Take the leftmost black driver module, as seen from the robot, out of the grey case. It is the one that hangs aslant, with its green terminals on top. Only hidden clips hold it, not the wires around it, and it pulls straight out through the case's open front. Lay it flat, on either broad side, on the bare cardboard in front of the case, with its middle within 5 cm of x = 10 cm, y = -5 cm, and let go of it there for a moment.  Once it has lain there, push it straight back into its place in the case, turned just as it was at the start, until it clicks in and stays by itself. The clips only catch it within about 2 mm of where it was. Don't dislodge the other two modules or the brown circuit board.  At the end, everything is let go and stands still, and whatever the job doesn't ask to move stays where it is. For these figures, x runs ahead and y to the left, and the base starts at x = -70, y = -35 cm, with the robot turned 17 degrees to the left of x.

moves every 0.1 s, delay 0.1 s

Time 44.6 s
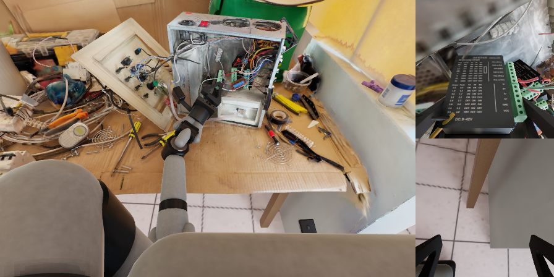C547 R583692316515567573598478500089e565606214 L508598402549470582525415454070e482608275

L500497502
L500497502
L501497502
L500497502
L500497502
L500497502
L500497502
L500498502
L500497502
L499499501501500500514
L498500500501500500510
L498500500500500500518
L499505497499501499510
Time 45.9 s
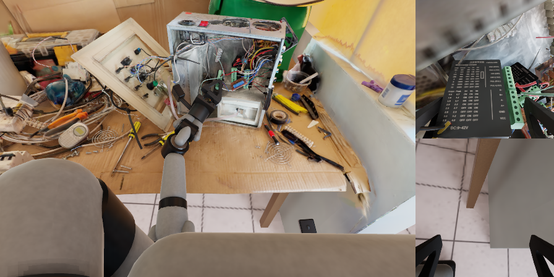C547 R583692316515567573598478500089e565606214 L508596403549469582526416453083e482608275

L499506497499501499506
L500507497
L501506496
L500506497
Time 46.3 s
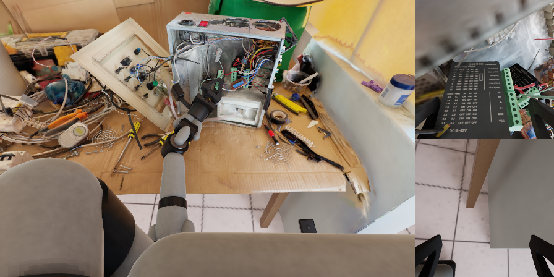C547 R583692316515567573598478500089e565606214 L508596403549469582526416452088e482608275

L497507491
L493507486
L489508479
L487508475
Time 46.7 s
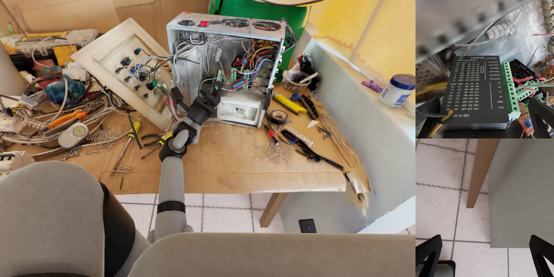C547 R583692316515567573598478500089e565606214 L506598398549469581525416453088e481609270

L490496467
L495484461
L497481464
L501487470
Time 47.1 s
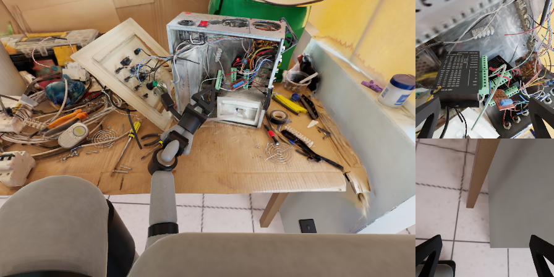C547 R583692316515567573598478500089e565606214 L502592385549468581526416452088e480612260

Re500499500 L501498483e496502484
L502497486
L501494485
L500494487
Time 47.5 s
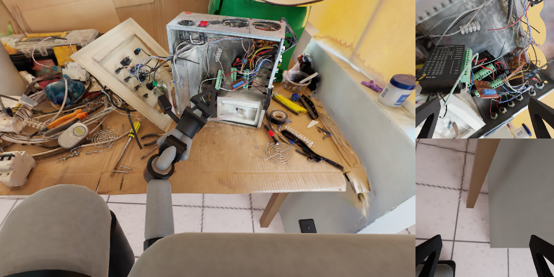C547 R583692316515567573598478500089e565606214 L501589379549468582526416452088e480614254

L502498489499500499500
L502498489
L502496490
L501498491
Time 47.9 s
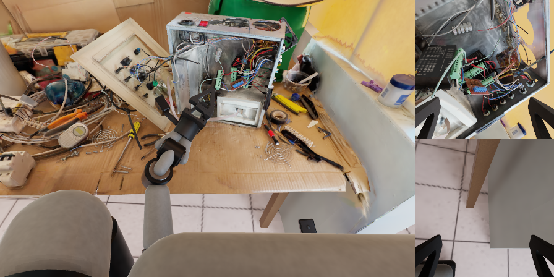C547 R583692316515567573598478500089e565606214 L501587375548468582525416452088e480614250

L502497491
L502498492
L503498492e493500493
L503498493e492500494
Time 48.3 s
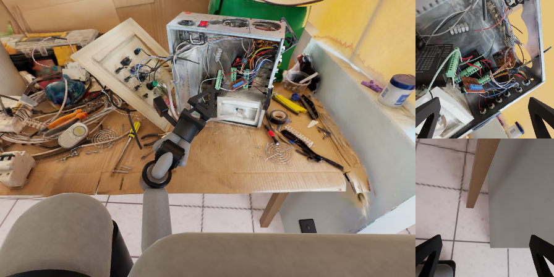C547 R583692316515567573598478500089e565606214 L501586373548468582525416452088e480614248

L502500496
L501500498
hold
hold
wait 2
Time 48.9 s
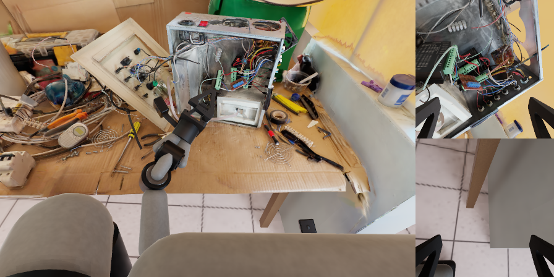C547 R583692316515567573598478500089e565606214 L501586372548469582525416453088e478614247

hold
hold
hold
hold
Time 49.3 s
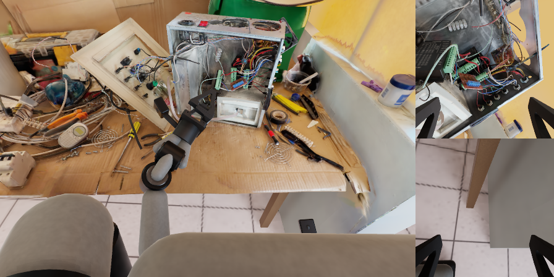C547 R583692316515567573598478500089e565606214 L501586372548469582525415453088e478614247

hold
hold
hold
hold
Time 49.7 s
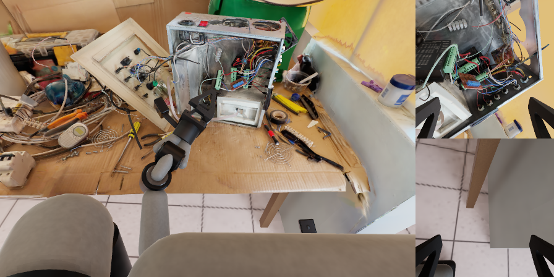C547 R583692316515567573598478500089e565606214 L501586372548469582525415453088e478614247

hold
hold
hold
hold
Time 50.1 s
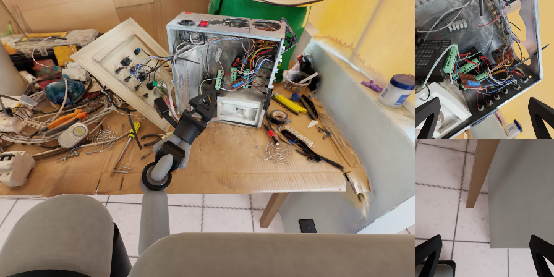C547 R583692316515567573598478500089e565606214 L501586372548469582525415453088e478614247

hold
